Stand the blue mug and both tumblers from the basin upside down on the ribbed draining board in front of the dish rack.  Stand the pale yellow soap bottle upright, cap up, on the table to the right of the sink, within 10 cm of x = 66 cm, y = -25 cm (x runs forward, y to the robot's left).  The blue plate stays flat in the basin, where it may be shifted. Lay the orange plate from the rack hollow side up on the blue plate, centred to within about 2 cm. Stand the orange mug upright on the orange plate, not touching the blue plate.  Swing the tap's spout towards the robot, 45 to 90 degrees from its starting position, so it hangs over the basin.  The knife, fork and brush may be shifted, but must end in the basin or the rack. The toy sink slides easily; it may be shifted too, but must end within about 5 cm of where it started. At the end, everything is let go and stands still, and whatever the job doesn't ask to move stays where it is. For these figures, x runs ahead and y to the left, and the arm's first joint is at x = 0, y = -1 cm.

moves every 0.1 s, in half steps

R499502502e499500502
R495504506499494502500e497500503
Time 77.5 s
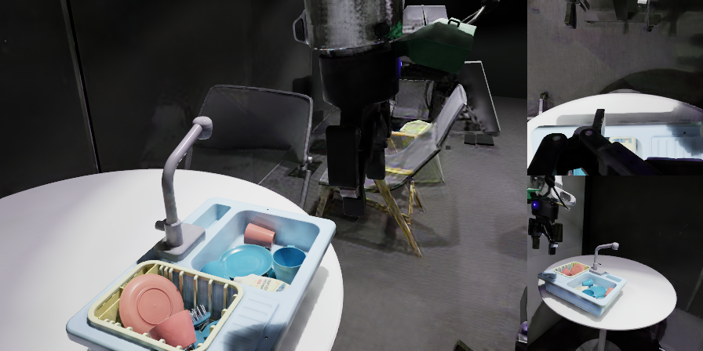C526 R530559353516599498454505411083e627460315

R489510515498486504500e492500507
R480518524499478506500e486500511
R474526534499470506500e479502517
R468532543500460509500e473502521
R464538552502452510500e468504523
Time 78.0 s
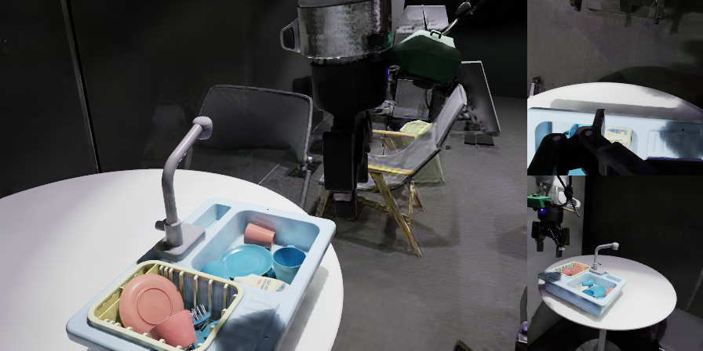C526 R526563357513599499467503406083e624460317

R460544561504446511500e463504525
R457548566505440509500e460506526
R457550571507436508500e455508526
R455552576509432509500e452510524
R453552580512428508500e450512524
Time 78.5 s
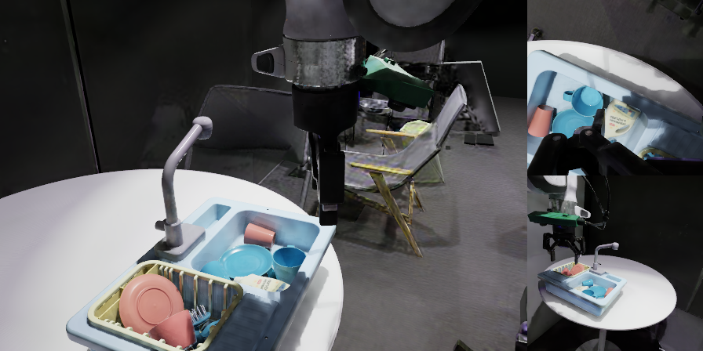C526 R519572369506600505504504400083e617461321

R452552582515424507500e448512523
R453552584517422506500e447514520
R455550585521422503500e445516519
R457548586522422501500e445518515
R458542584524422500500e445518510
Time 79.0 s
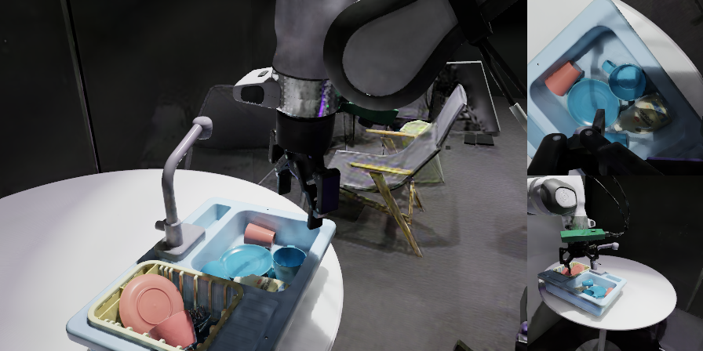C526 R512582384498599516548515414083e608464325

R458538580525424498500e447520507
R459532576526426496500e449520506
R463526573527428494500e450520504
R464520569527432493500e455520502
R466516566527438493500e458518501
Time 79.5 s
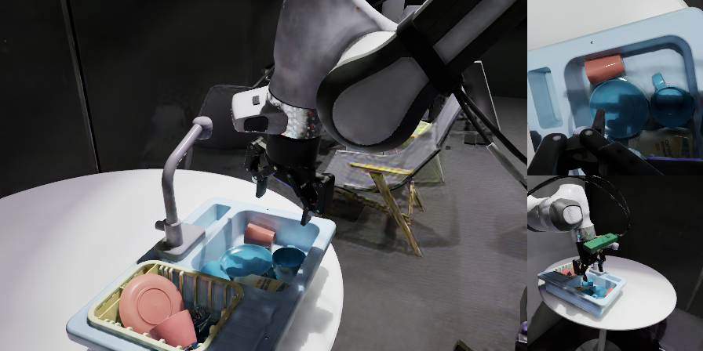C526 R507588396491596527580523445083e600467326

R467510558526444492500e461518498
R469506550523450493500e466516498
R472502542520458494500e470514498
R475498535517468497500e477512498
R481496529514476498500e481508498
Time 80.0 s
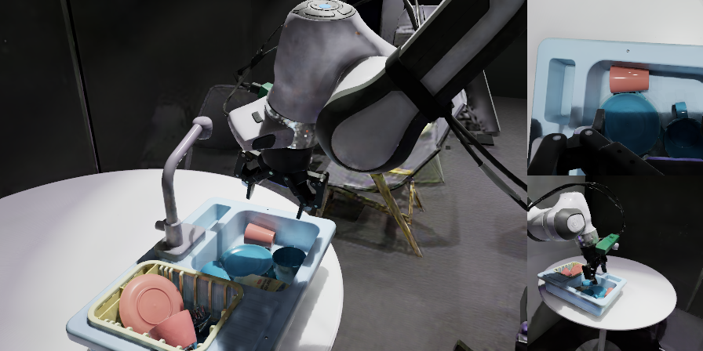C526 R504590403486593535592525471083e595469326

R485494519510486498500e487506499
R487494514507490499500
R488492512504494500500
R489492510504496502500
R489492510
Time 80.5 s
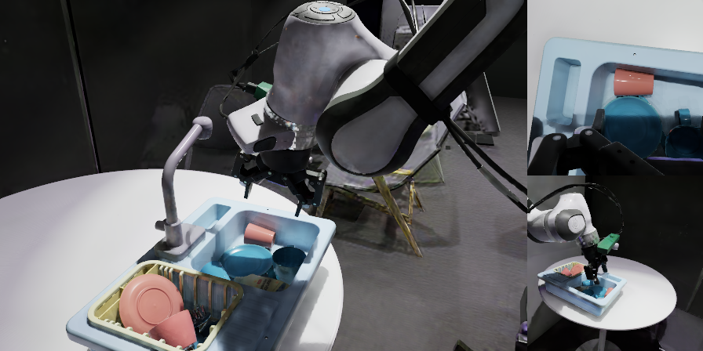C526 R503590404486592536594524475083e594469325

R491494509
R495498506
R497500503
hold
hold
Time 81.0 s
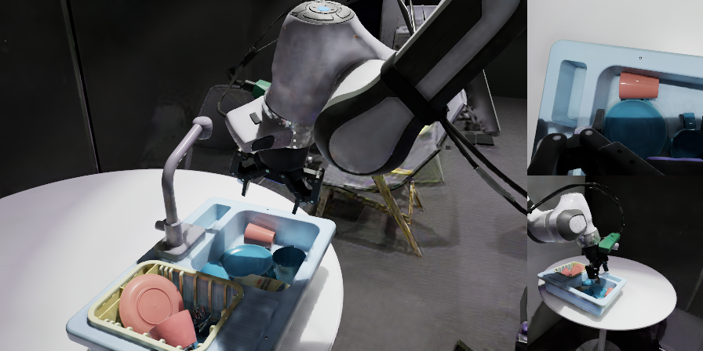C526 R502590405485592537594525476083e593470326

hold
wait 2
R495526511497498501491
R490552522496498505491
R486576531494498504493
R486586535494498504500
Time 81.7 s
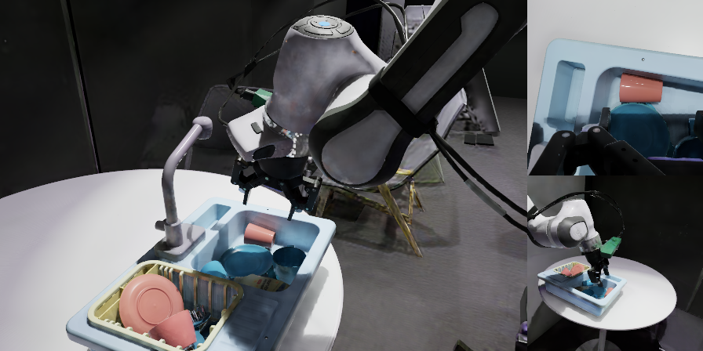C526 R501595407483592536594526478074e590472327

R484582535494498504500
R484564526494500504500
R483552519494500504500
R483540514494500504500
R484532510
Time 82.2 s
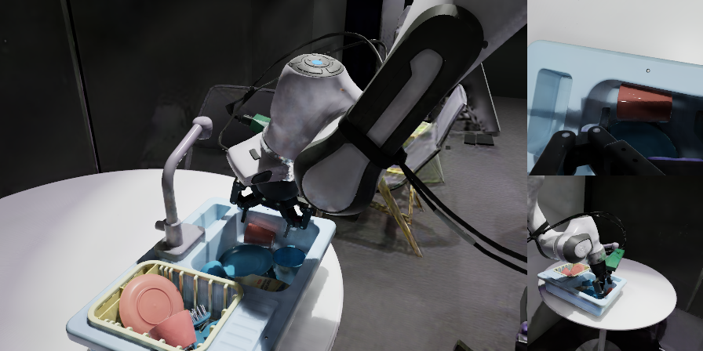C526 R500607412482592535594526478074e582478332

R490526508
R490522507
R491520505
R491520505
R491522505
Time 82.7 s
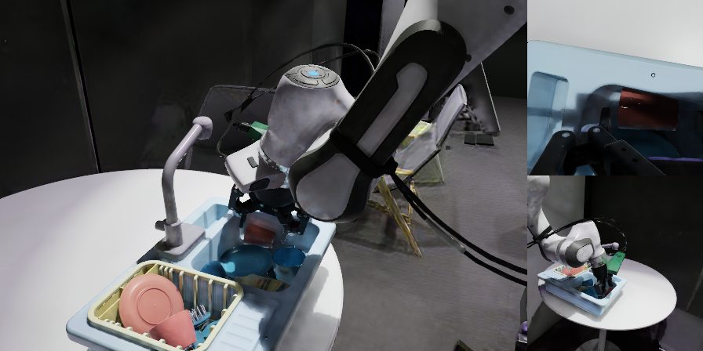C526 R499610413482592534594526478074e580481334

R493520506
R494514504
R495510502
R496504500
R496502498
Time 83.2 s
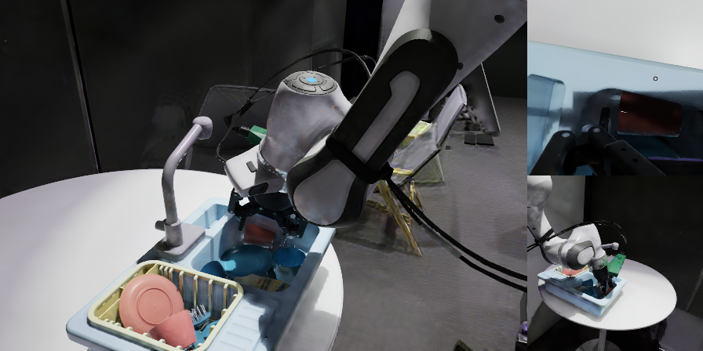C526 R499612414482592535594526478074e579482335

R496502498
R496502498
hold
hold
hold
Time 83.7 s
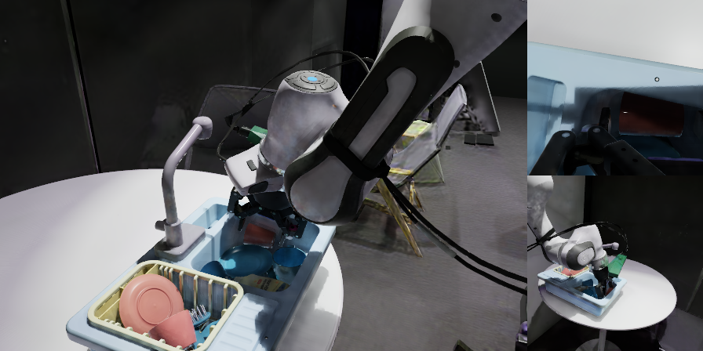C526 R498612414481593533594527477074e579482336

hold
hold
hold
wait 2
R501500498501500498460
R501500498501500498460
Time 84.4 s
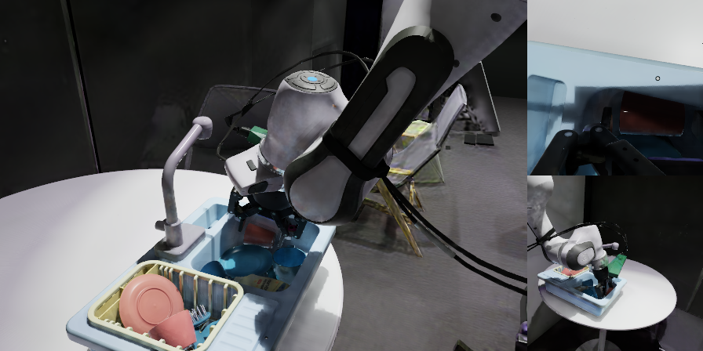C526 R498612414481593533594527477072e579482336

R501500498501500498460
R501500498501500498460
R501500498501500498460
R503500499501500498460
R503500499501502498460
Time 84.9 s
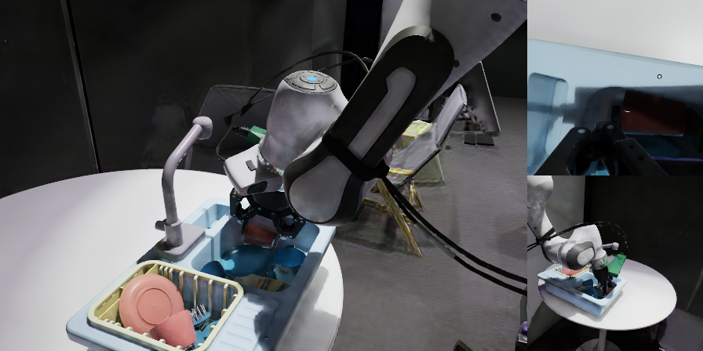C526 R498612414481592533594527478057e579482336

hold
R504502500
R504502500
R504502500
R503494499497502501490
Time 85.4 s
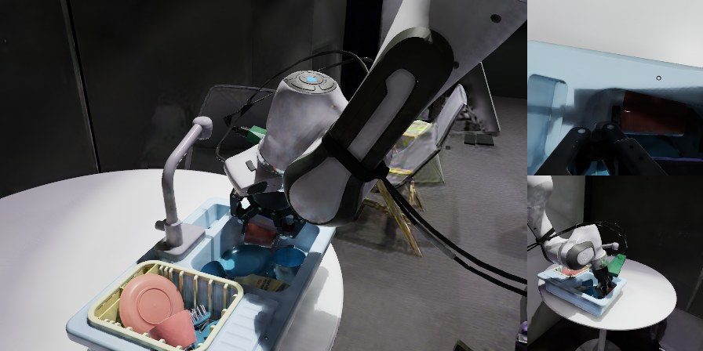C526 R498612414481592534594527478057e579482335

R501484498496502500490
R499470488489500500490
R496456480484500502490
R486444463480498506490
R481440450477496507490
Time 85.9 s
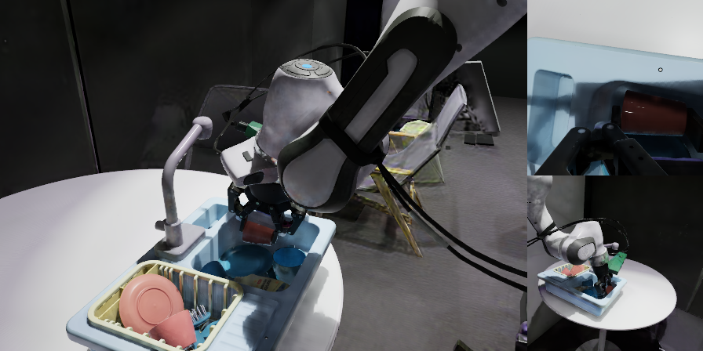C526 R497609411482594528593526474057e581480336

R476460441477494507490
R475480443479492508490
R476498452483492508490
R480506462487492505490
R484506473489494504490
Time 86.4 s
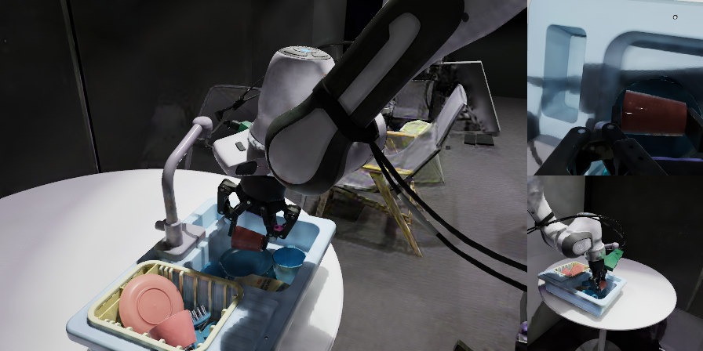C526 R492607402478596518593526473057e585478337

R489510482489494504490
R490512489489494506490
R492516494490492507490
R493516497490492507490
R490516498490492507490
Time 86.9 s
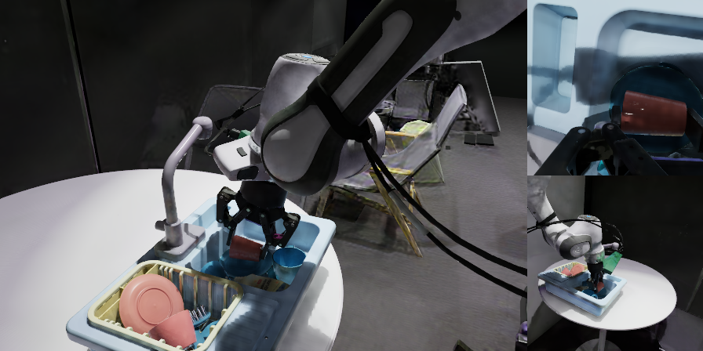C526 R492609399476596513593526474057e585478338

R487514499492492507490
R487508501495494506490
R488502503498496505490
R487498505499496506490
R489496506499496506490
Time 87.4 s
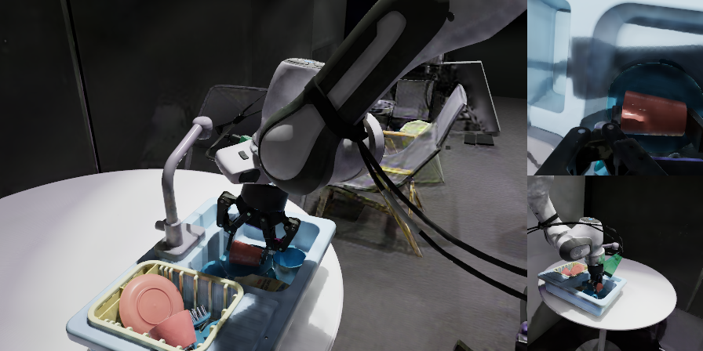C526 R492611398475596510593526474057e585479340

R489496506499496506490
R490496507500496504490
R490498507
R493498506
R495500502
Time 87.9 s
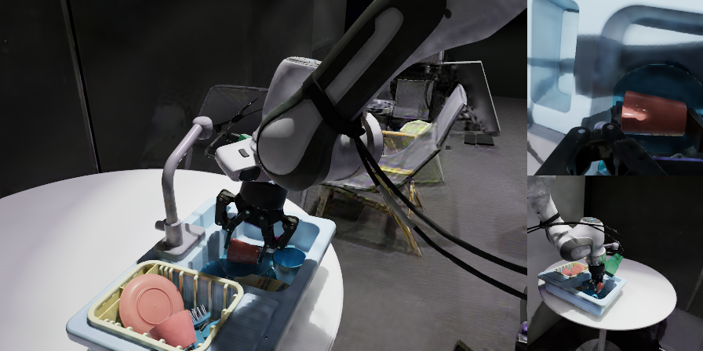C526 R491611399474596509593528475057e585479341

hold
hold
hold
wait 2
R500500500497504501490
R503500499496508500490
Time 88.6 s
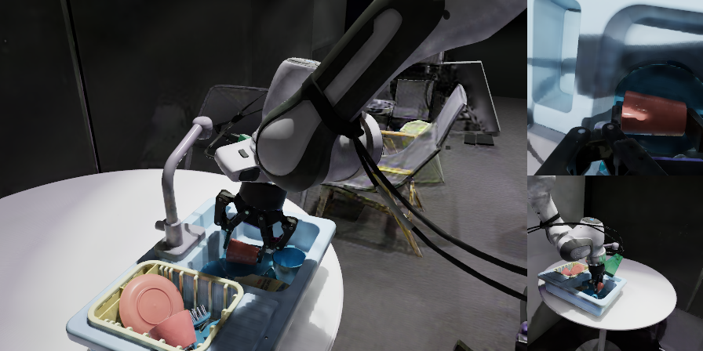C526 R490611399473596509593528475057e585479342

R503500499496508500514
R501500498497506501511
R501500498498504499511
R501500498498504499506
hold
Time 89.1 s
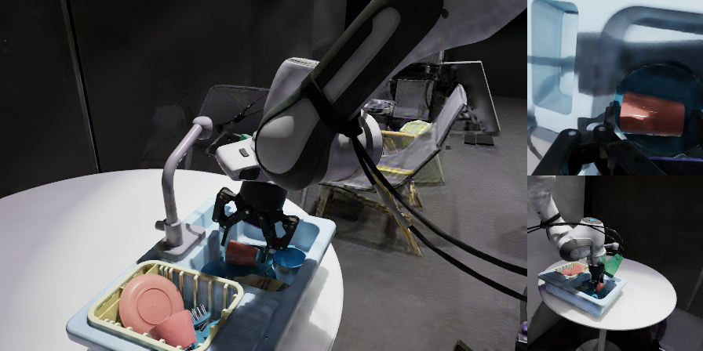C526 R491611399473596509592529473068e585479342

hold
hold
hold
hold
hold
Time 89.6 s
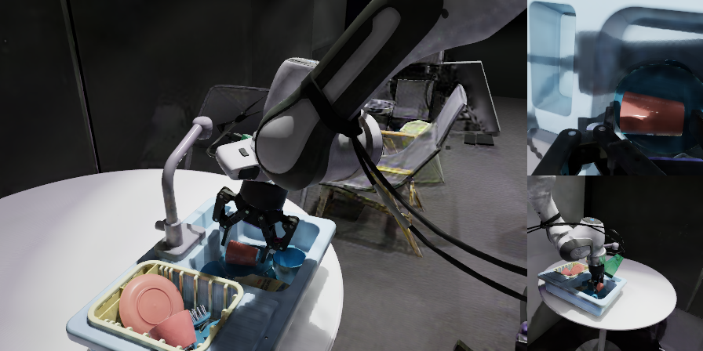C526 R491611399473596509591529471068e585479342

hold
R501488494498504499500
R500476489497510501500
R508470488495522502500
R517464488494532504500
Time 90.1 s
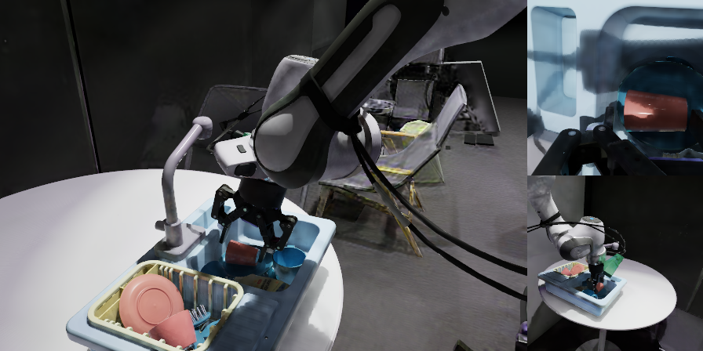C526 R490609398472596509589529465068e585479341

R527462493491542505500
R540464494490548507500
R538472493478582510483
R532480492468612512483
R524486491460636515486
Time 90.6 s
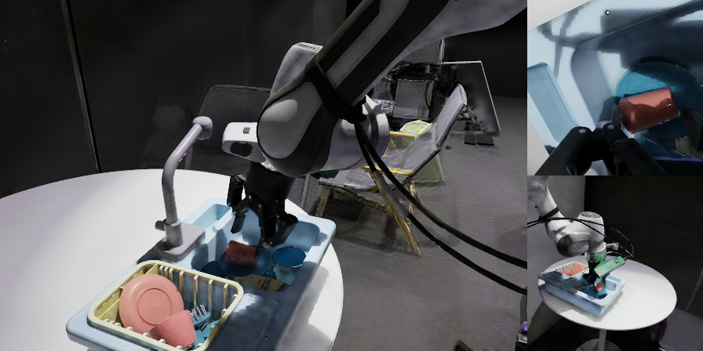C526 R493606399472595510560526425053e586477337

R517490488458646516495
R514492489455650517500
R513494491455652517500
R507510494468608512500
R503524499481562507500
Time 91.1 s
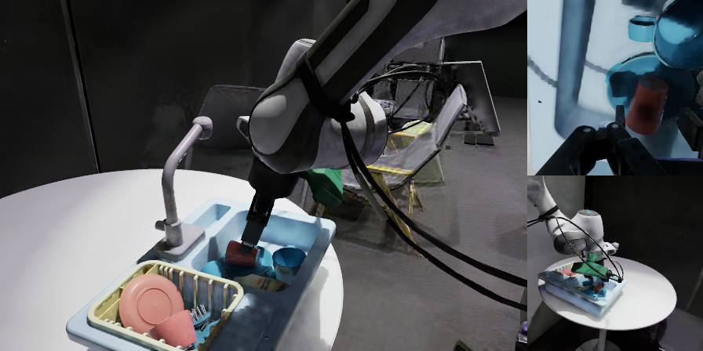C526 R493605398471595511479505402050e584477331

R499532502490528502500
R499532508497514501500
R495526511500506500500
R493522510
R491516509
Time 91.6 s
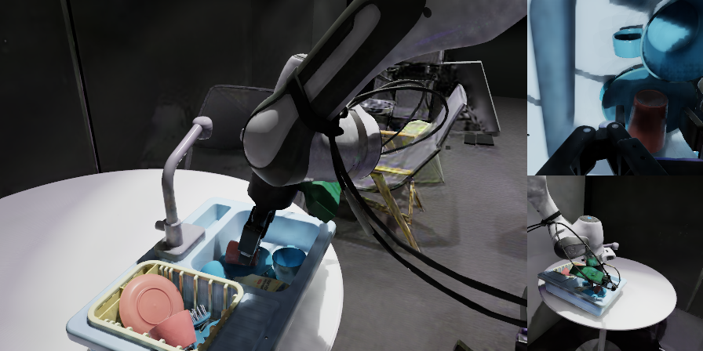C526 R493610398472596510471501404050e581479332

R492516507
R492518507
R491516509
R493512510
R494506513
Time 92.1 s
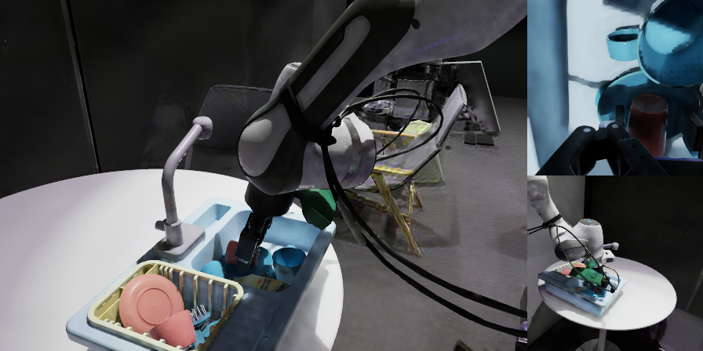C526 R492613397473596509471501404050e579481332

R497502512
R499500513
R500498511
R500498511
R500500509
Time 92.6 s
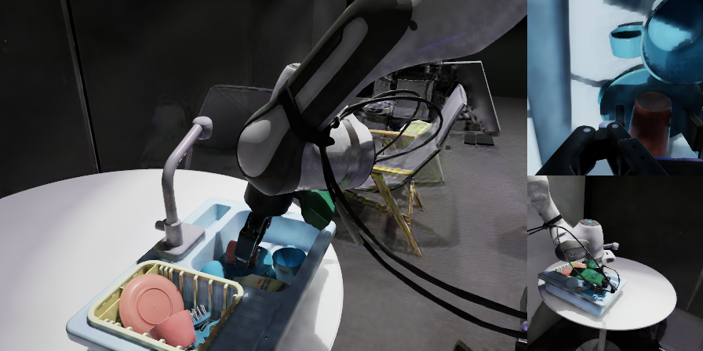C526 R492613398472595510470501405050e578481332

R502500505
hold
hold
hold
hold
